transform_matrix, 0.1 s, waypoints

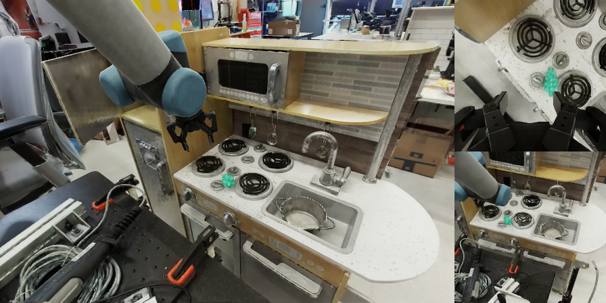R 565 125 245, 19 2 -98, 79 -59 15, 63. Camera 196 -323 578, 62 57 -54, 65 -76 -5
matrix: 0.579 0.792 0.194 0.565 0.805 -0.593 0.018 0.125 0.129 0.146 -0.981 0.245; gripper: 0.063

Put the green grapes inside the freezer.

matrix: 0.391 0.903 0.179 0.604 0.920 -0.388 -0.053 0.073 0.022 0.185 -0.982 0.170
